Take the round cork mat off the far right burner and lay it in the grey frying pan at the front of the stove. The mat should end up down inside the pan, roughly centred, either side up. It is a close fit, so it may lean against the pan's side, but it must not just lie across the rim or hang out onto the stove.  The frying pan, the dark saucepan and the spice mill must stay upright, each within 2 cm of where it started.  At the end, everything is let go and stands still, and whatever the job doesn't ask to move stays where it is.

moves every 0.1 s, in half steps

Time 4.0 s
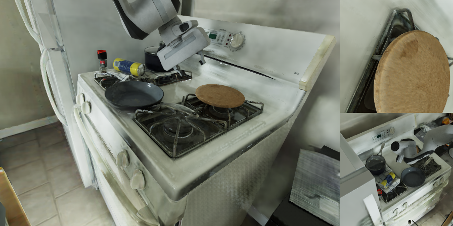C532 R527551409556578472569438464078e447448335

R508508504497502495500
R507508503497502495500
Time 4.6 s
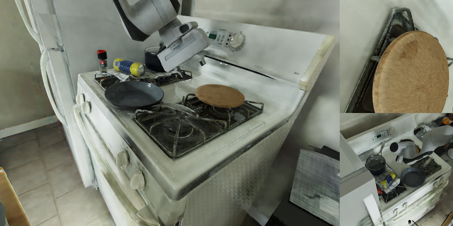C532 R527552409557577470568436465078e447450337

hold
hold
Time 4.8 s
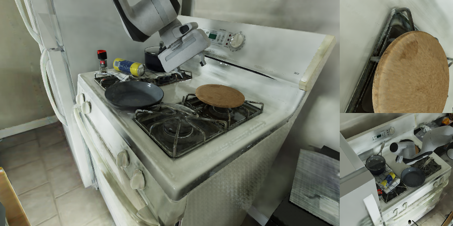C532 R528552409557577470568436465078e447450337

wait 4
R510514493
R523528487
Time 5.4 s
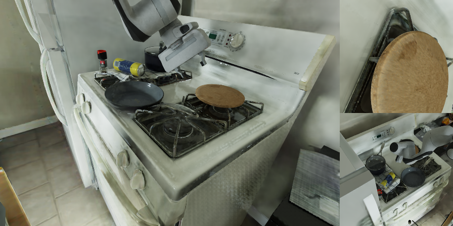C532 R528552409557576469568435465078e448451337

R537546483
R547562481
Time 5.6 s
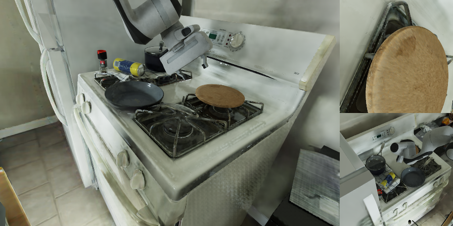C532 R530554407557576468567435465078e448451337

R549568484
R552568487506498501500
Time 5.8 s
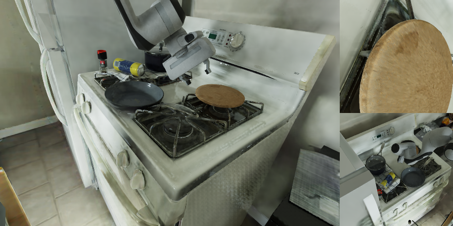C532 R533558405557575467567434466078e450454338

R547560491506498501500
R542552494506498501500
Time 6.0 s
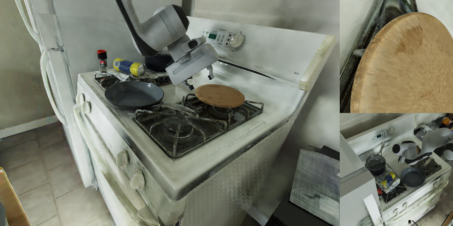C532 R536564403557575467567434465078e452458338

R533542499507498503500
R527534501508498502500
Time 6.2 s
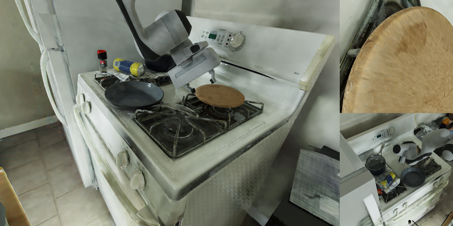C532 R538566402557575467567434465078e453460339

R526524502507496500500
R526518499506496501500
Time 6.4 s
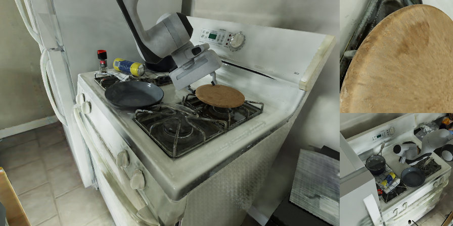C532 R540568402557575467567434465078e454461339

R522514500506498501492
R518512502507498503492
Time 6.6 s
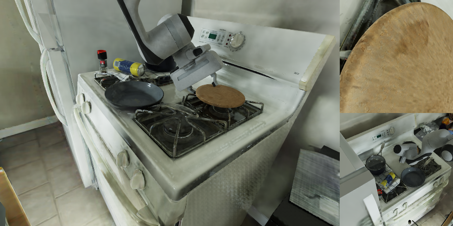C532 R541568401557575467566434465069e455462339

R512510504507496503483
R507508507507496503492
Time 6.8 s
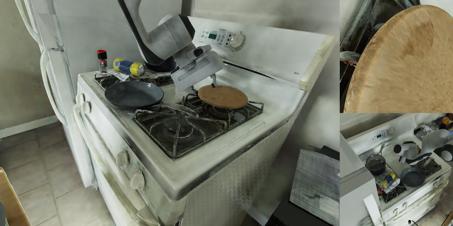C532 R541568401557575467566434465056e455462339

R501498509503496498479
R497490509500496493493
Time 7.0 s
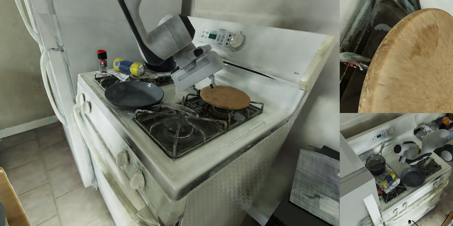C532 R541568401557575468566434465050e455462339

R493478512496496486478
R491466511491498479494
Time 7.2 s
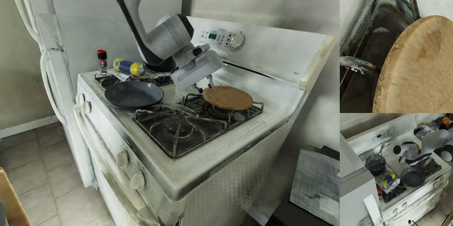C532 R541567402561573468564431466028e454462340

R492456506488500474481
R494448502487500473495
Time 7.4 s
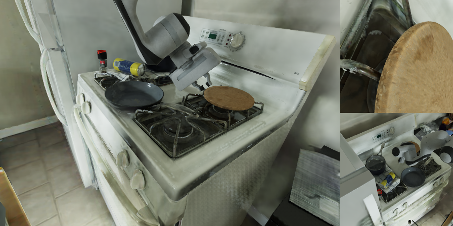C532 R541565403565567465560426469016e452462342

R499442496486500471489
R505440489486500471500
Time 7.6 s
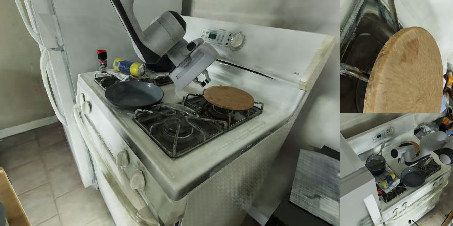C532 R541561404571560463554420472012e449461343

R509444484488500474488
R509450484490500478488
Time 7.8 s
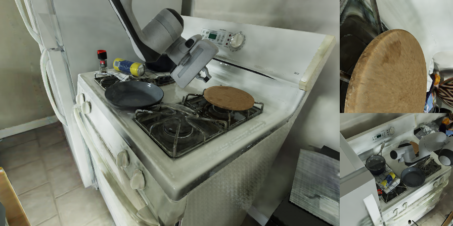C532 R542557403575554461548416475000e447460344

R509456482494500487500
R509458482497500495500
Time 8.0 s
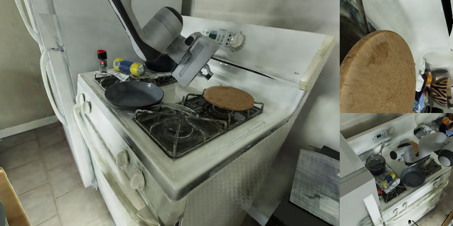C532 R543555403577550460544413476000e447460345

R503454483
R500446486
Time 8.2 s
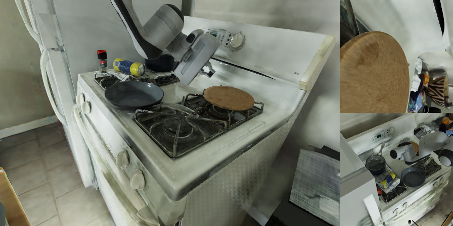C532 R545552403577549460543413476000e446459344

R491436487
R483428485
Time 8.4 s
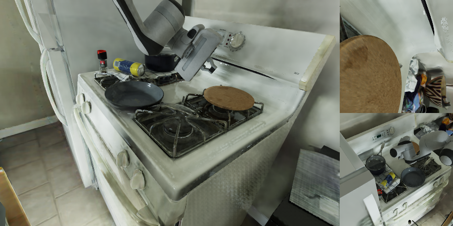C532 R545547403578549460542413475000e446457343

R469422482496498505500
R457420478496498508500
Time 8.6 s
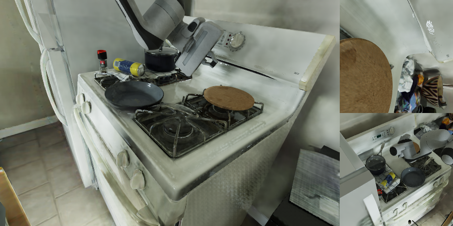C532 R545542403578548460541412475000e445454342

R458444480496498508500
R464468478495500511500
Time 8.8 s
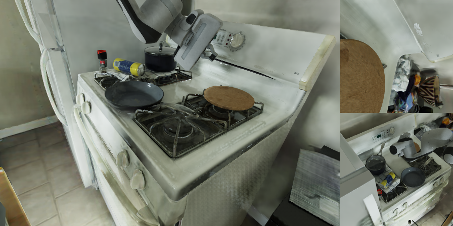C532 R543537404579547461540412475000e443451341

R471488478495500511500
R478500478495500511500
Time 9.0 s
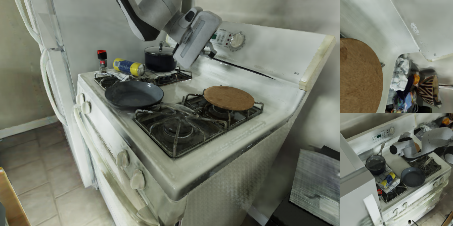C532 R543536403579547460540412475000e442450340

R479504480495500511500
R481502482495500511500
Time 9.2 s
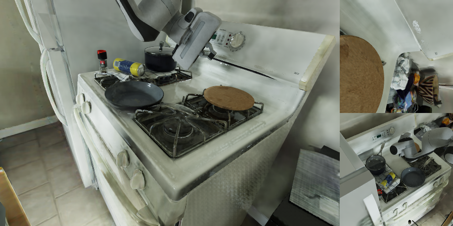C532 R542536403579547460541412476000e442449340

R483498485497500509500
R489496491500500507500
